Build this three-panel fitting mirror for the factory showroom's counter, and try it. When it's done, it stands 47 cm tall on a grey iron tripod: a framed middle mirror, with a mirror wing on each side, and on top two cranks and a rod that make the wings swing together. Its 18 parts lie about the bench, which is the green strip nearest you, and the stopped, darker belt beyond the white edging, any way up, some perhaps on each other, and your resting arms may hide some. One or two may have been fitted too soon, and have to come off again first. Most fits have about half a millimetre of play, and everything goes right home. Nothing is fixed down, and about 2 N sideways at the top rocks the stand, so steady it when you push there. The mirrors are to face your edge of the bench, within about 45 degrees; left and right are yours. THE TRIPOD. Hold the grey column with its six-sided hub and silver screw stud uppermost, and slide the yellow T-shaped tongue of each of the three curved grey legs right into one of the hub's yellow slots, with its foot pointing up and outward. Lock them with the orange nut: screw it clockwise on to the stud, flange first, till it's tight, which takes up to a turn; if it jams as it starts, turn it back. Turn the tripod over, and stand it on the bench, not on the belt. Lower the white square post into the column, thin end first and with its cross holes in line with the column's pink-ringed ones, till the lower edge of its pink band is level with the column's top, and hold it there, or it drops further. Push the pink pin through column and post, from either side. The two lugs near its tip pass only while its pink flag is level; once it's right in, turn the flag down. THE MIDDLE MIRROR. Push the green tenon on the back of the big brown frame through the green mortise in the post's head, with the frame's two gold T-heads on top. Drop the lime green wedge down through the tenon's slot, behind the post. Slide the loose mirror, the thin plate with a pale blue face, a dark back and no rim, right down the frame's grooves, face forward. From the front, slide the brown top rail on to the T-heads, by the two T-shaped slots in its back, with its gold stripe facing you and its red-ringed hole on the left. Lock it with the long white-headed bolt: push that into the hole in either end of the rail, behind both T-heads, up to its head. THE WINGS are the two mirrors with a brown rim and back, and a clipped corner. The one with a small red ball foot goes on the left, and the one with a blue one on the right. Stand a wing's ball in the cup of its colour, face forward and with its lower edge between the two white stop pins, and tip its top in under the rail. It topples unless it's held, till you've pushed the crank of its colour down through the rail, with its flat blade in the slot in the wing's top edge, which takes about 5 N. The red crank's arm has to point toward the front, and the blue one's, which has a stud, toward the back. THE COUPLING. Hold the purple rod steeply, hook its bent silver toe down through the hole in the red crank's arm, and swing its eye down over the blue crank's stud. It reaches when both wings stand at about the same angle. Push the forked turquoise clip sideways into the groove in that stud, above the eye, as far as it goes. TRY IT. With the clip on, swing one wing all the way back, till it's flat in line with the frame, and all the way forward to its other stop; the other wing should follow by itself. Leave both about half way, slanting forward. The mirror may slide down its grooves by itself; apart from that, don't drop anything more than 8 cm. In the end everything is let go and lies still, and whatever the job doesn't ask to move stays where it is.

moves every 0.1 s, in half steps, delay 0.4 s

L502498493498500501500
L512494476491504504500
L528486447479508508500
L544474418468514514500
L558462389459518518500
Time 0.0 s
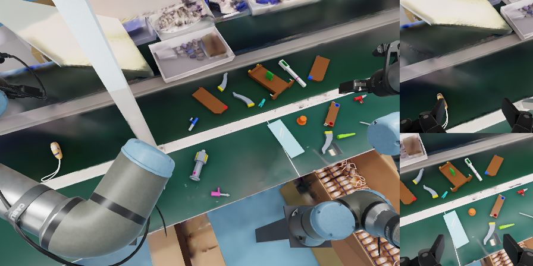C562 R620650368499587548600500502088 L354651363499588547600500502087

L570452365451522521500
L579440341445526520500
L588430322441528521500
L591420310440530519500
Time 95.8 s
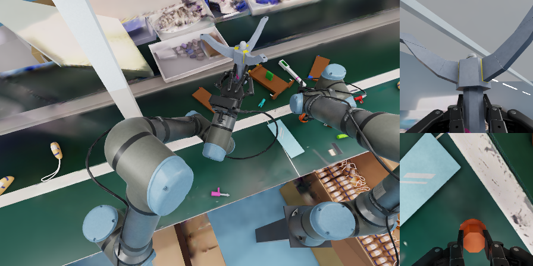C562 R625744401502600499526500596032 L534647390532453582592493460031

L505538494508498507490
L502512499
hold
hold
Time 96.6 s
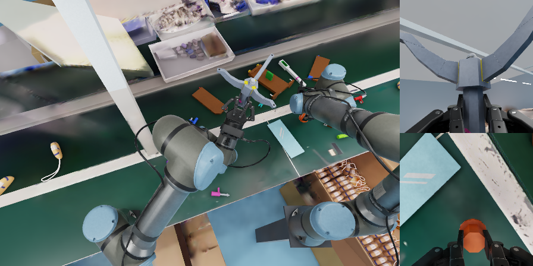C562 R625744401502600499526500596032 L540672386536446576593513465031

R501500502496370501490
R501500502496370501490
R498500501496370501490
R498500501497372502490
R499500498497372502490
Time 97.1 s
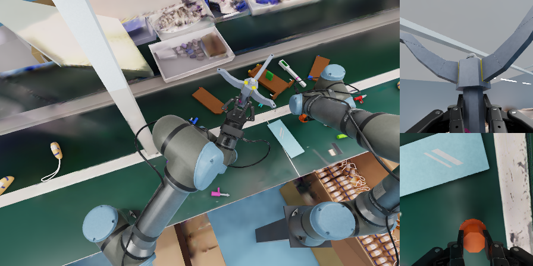C562 R625744401503600499463502593032 L540672386536446576593513465031

R500500500496372501490
R500500500497372500490
R501500502497372500490
R500500500497372502490
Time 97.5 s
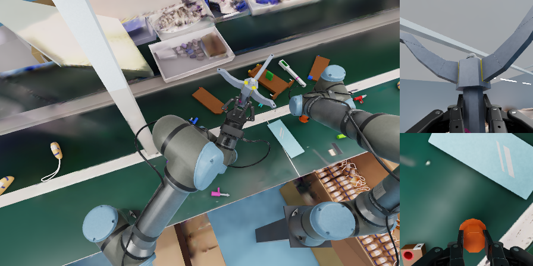C562 R625744401503600499407503536032 L540672386536446576593513465031

R500500500496370501490
R500500500496370501490
R500500500497370500490
R500500500497372502490
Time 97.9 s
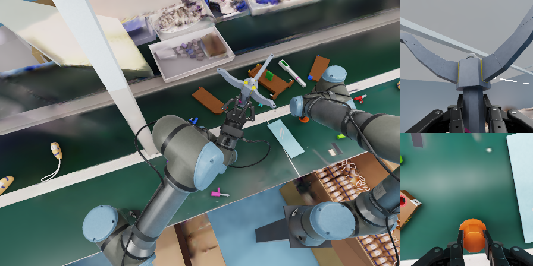C562 R625744401503600499409503458032 L540672386536446576593513465031

R500502500496372501490
R501502502496372501490
R500502500496372501490
R500502500496372501490
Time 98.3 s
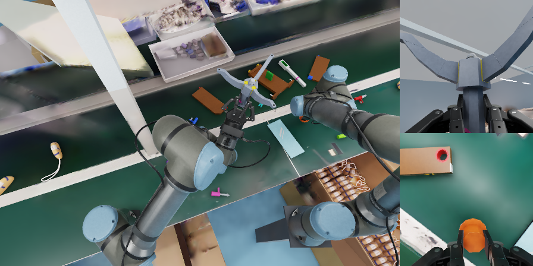C562 R625744401503600500469501405032 L540672386536446576593513465031

R500502500496372501490
R500502500496370501490
R500500500496370501490
R500502500496372501490
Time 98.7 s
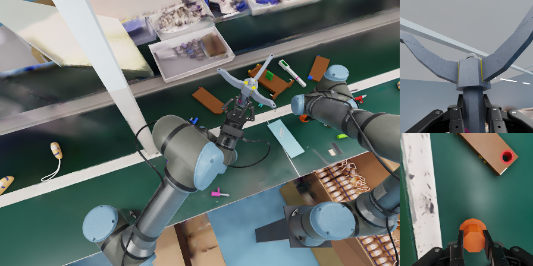C562 R625744401503600500547498412032 L540672386536446576593513465031

R501502502496372501490
R501502502496372501490
R500502500496370501490
R500502500497370500490
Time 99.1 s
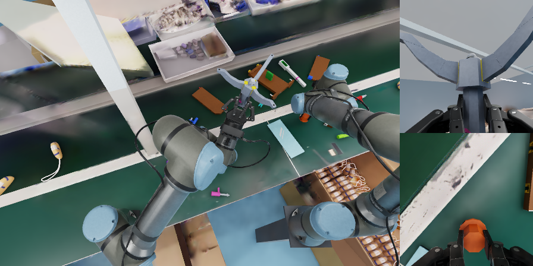C562 R625744401503600500596497474032 L540672386536446576593513465031

R500502500497372500490
R500500500496372501490
R500500500496372501490
R500500500496370501490
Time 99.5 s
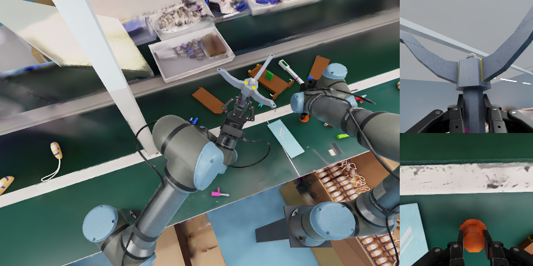C562 R625744401503600500586498552032 L540672386536446576593513465031

R500500500497370500490
R500500500496370501490
R500500500498418501490
R500500500498464501490
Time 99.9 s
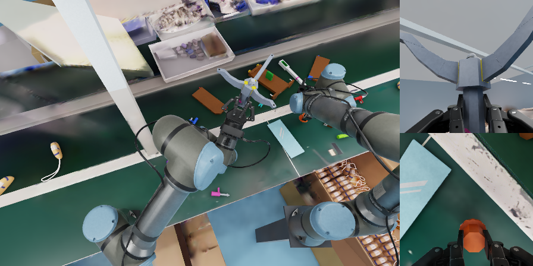C562 R625744401503600499522500598032 L540672386536446576593513465031

hold
hold
hold
hold
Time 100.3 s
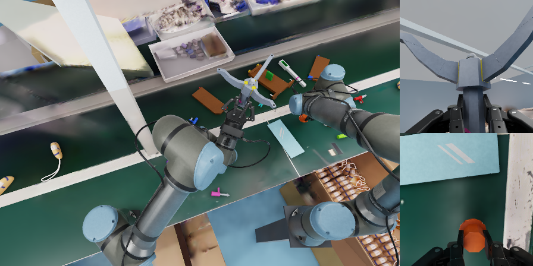C562 R625744401503600499466502594032 L540672386536446576593513465031

R490484507501498502490
R463442524505490506490
R426380544508478511490
R391314550511466519490
R365260536514458522490
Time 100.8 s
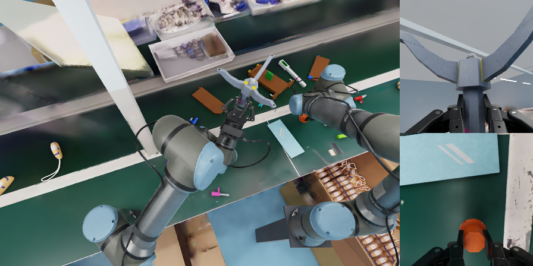C562 R625744401503600499466502594032 L540672386536446576593513465031

R353216508517452527490
R402306495512466516490
R408300468513466518490
R408284436513462518490
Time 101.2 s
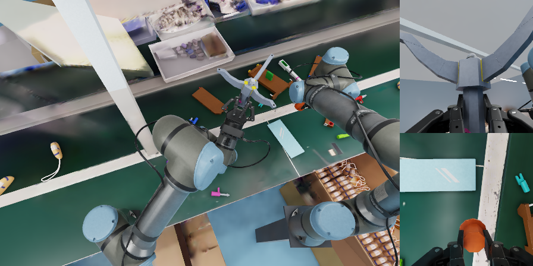C562 R609715409492600505450492586032 L540672386536446576593513465031

R419304443513466518490
R436324426511468515490
R449340416511472515490
R442306394513466518490
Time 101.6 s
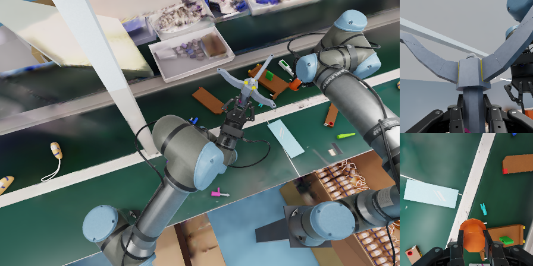C562 R589674404478597510433478571032 L540672386536446576593513465031

R467382425508478511490
R486448463504490505490
R496488491
hold
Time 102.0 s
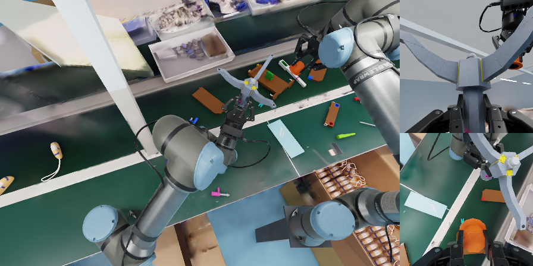C562 R578642389466593512423466554032 L540672386536446576593513465031

hold
hold
R485506503502490496490
R448522506505466486490
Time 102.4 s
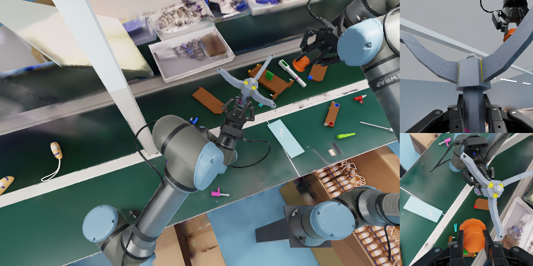C562 R576635385464593512422463550032 L540672386536446576593513465031

R399540507510434473490
R361552500513410463490
R348552492516400461490
R361546485514410465490
R402532487510438476490
R454516494505470489490
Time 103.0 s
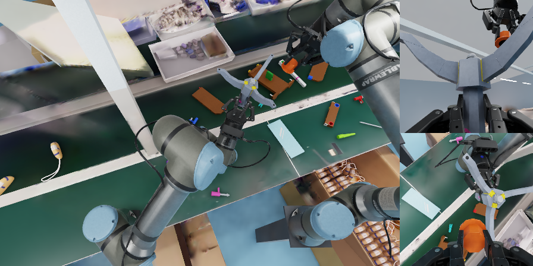C562 R562641385474596506406473519032 L540672386536446576593513465031

R489504498500492497490
hold
hold
hold
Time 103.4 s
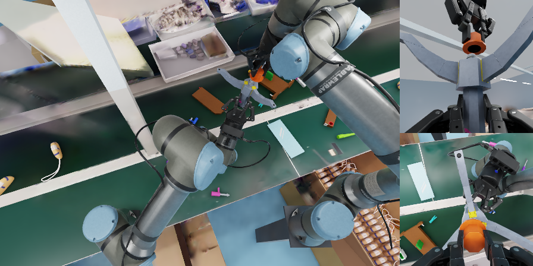C562 R542647383488599504404489476032 L540672386536446576593513465031

hold
R500506500
R497510500
R497512500
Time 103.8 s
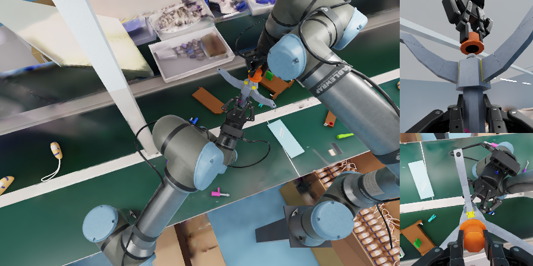C562 R542647383488599504404489476032 L540672386536446576593513465031

R496508501
R497508500
R497506500
R500508500
R500504500
R500506500
